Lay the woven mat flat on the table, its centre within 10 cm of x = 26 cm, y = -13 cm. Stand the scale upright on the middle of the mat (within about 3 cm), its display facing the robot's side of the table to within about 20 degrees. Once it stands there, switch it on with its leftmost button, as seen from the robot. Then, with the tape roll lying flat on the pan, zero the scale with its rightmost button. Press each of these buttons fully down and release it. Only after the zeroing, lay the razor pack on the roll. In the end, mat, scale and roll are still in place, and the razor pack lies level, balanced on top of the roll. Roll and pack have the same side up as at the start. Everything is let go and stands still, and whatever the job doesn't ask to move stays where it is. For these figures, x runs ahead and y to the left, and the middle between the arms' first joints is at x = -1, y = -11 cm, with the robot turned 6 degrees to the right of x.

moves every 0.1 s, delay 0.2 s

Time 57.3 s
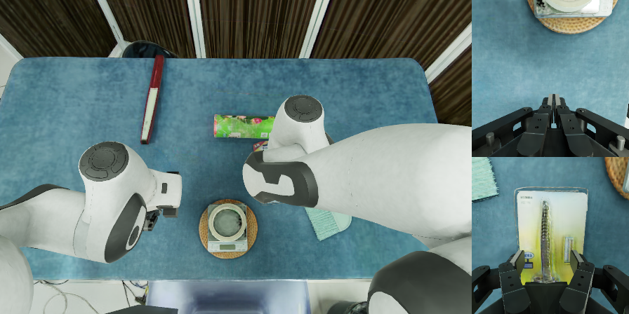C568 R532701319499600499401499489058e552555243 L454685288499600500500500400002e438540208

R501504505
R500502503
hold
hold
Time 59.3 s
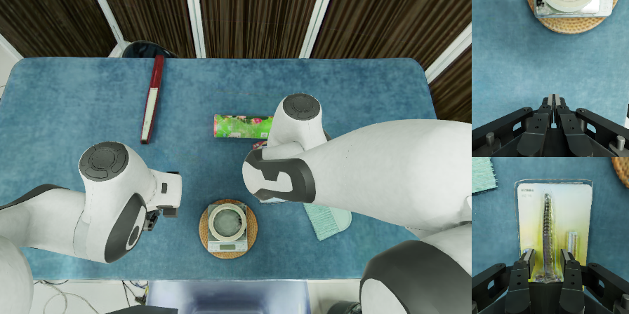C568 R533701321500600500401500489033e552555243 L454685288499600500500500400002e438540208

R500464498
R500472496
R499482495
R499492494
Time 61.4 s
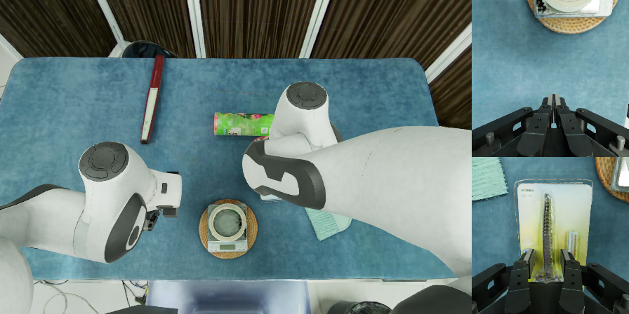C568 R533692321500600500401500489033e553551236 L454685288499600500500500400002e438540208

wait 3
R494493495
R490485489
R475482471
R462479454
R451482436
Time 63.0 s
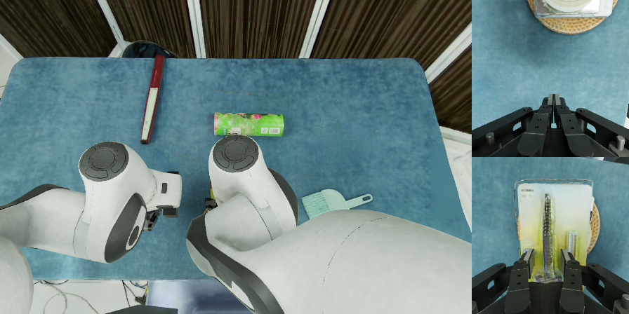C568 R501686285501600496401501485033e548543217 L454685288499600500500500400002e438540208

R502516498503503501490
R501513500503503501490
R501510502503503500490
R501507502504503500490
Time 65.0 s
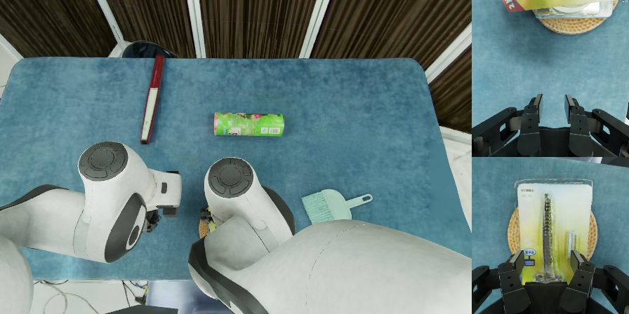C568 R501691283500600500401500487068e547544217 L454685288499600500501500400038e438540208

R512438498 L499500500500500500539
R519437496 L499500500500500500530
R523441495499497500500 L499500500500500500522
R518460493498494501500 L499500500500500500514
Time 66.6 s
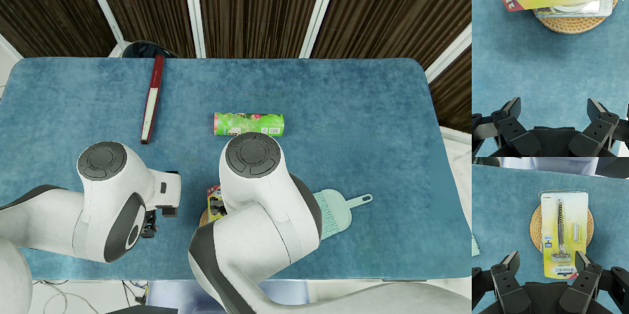C568 R507669283500600500401500489070e555540198 L454685288499600500500500400085e438540208

hold
hold
hold
hold
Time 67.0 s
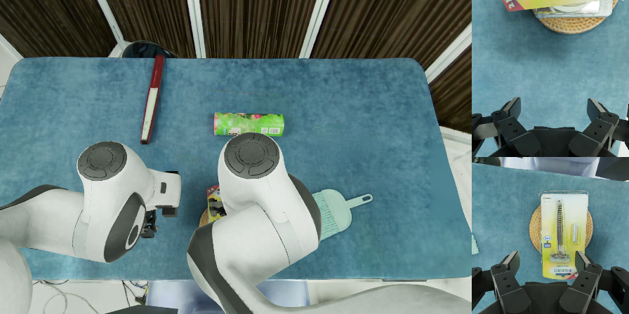C568 R507669283500600499401500488070e555540198 L454685288499600500500500400085e438540208

hold
hold
hold
hold
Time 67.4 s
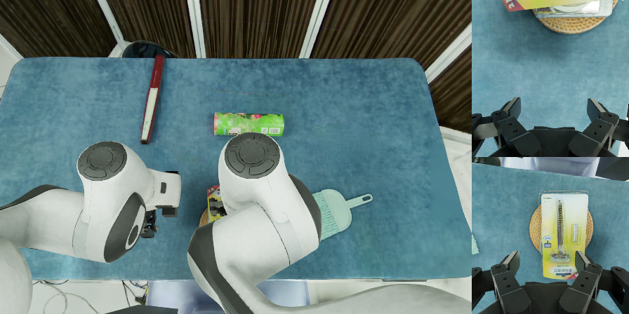C568 R507669283500600499401500488070e555540198 L454685288499600500500500400085e438540208

hold
hold
hold
hold
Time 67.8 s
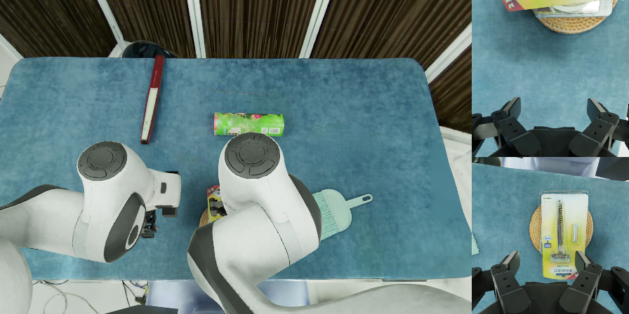C568 R507669283500600499401500488070e555540198 L454685288499600500500500400085e438540208

hold
hold
hold
hold
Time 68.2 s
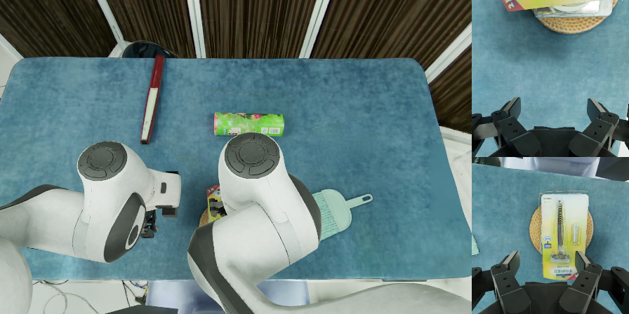C568 R507669283500600499401500489070e555540198 L454685288499600500500500400085e438540208

done
